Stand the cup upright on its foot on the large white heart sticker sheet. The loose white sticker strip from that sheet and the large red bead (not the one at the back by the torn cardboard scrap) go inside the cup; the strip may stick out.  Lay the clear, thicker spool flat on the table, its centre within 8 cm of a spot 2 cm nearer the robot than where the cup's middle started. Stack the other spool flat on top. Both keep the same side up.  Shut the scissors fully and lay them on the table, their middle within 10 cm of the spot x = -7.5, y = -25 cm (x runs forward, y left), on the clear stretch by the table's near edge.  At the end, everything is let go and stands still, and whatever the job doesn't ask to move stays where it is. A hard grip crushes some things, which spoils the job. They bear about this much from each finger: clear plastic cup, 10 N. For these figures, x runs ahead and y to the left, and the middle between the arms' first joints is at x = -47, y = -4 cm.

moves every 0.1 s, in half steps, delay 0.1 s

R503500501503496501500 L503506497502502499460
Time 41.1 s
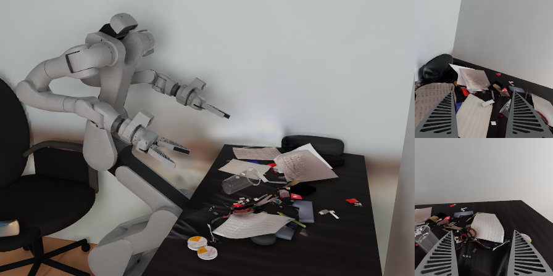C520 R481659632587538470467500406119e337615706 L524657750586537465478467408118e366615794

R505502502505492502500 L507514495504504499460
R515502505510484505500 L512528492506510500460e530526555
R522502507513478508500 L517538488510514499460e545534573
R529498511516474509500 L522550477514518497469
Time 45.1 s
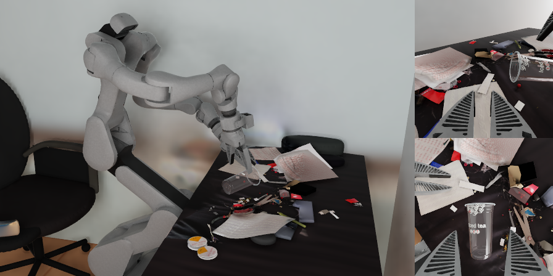C520 R535691682519597515559500419103e461603625 L551706726561553440428504431034e427644820

R511488500
R503494503
hold
hold
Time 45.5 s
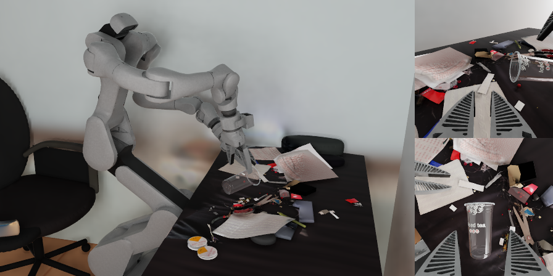C520 R536690681520597514559500419103e461600624 L551706726561553440428504431034e427644820

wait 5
Le491514480
Le476526456
Le469532441
L501496497e470532434
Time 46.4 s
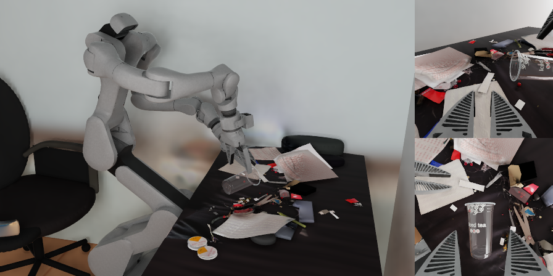C520 R536690682520597515559500419103e462600624 L551707727560553440428505431034e425646815

Le470532426
Le469530418
hold
L496504499
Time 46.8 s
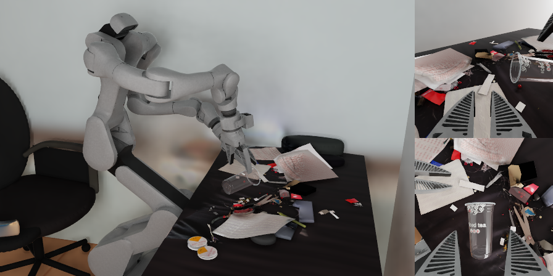C520 R536690682520597515559500419103e462600624 L552706726561552440428504431034e420651806

L496508506
L497506503
hold
hold
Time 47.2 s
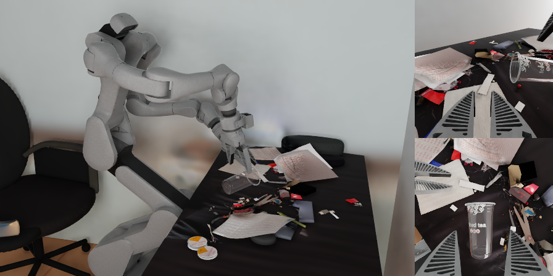C520 R536690682520597515559500419103e462600624 L551706726561552440428504431034e419652803

hold
hold
hold
hold
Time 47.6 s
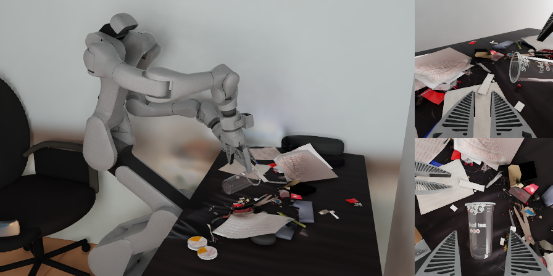C520 R536690682520597515559500419103e462600624 L551706726561553440428504431034e419652802

hold
R501502502500498500495 L501502502501506502495
R499506504500498500495 L503502501503510501495
R506514504 L508502499502518499495
R505520509498496501500e509476501 L509502497500526500500
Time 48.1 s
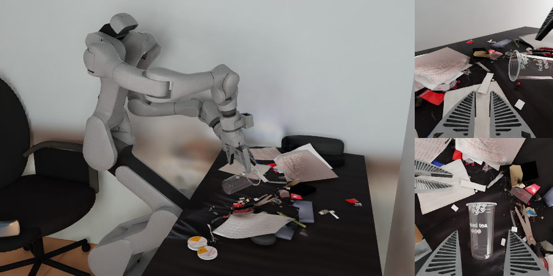C520 R536690682520597515560500420099e462600624 L551707726557554438424504435030e422652804

R507538513e510478505 L518504496502532499500
R527530512501496496500 L521504493502536499500
R521546512 L524506489502530499500
R512560511 L527508486502522499500
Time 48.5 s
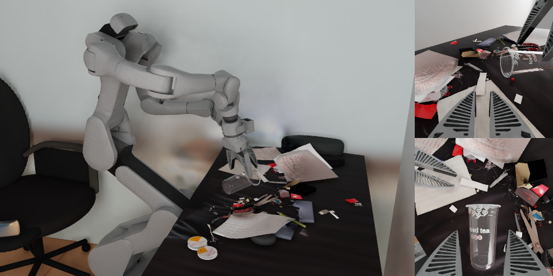C520 R537697685519597515562500421099e463598626 L553709725541554427412504453029e436650810

R506554511500500500495e508510516 L519510476500514500500
R505544509500500500495e507504513 L516510479500506500500
R512516509499500498495 L507506483
R509508501499500498495 L503504490
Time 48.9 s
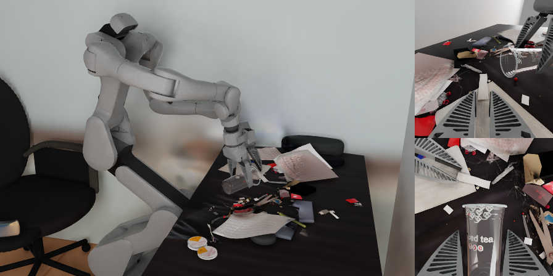C520 R538707687519597516562501422094e464601628 L557711721535555424408504461029e446649811

R504506499500500500495 L502504495500500500495e507494508
R501506497500500500495 L499502496500500500495e505494509
R499504498498500501495 L498502501502500499495
R499504498498500501495 L497502499500500500495
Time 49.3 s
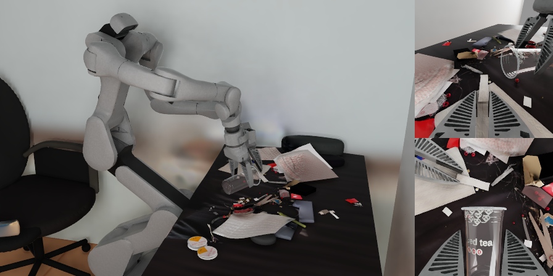C520 R539707687519597516562500421086e464601629 L557711721535555424408504460024e447649811

R499504496498500501495 L497502497500500500495
R497504497500500500495 L497502497500500500495
R497504497500500500495 L497502499500500500495
L499500498500500500495
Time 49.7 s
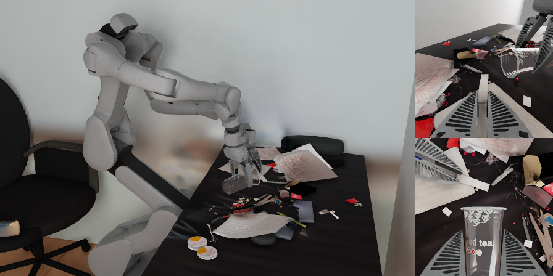C520 R539708687519597515562500421079e464601629 L557711721535555424408504460018e447649811

L499498498500500500495
L500498500500500500495
L500500500500500500495
R502492499 L499484498500500500509
